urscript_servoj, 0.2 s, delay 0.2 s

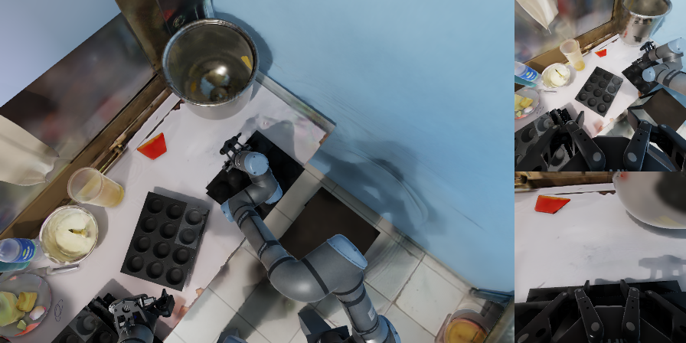R joints -69 -139 -79 -25 97 -12, 823 -12 23, 38 27 -88, 57 -82 0, 66. L joints -44 -53 -111 -85 70 42, 374 291 421, 47 1 -88, 2 -100 0, 88. Camera 419 -29 1478, 22 -5 -98, -22 -97 0
servoj([-1.2032, -2.4293, -1.3707, -0.4407, 1.6852, -0.2154]) # right
rq_move(64) # right
servoj([-0.7611, -0.9317, -1.9373, -1.4819, 1.2302, 0.7278]) # left
rq_move(0) # left

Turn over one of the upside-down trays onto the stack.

servoj([-1.2145, -2.3696, -1.4863, -0.3842, 1.6899, -0.2255]) # right
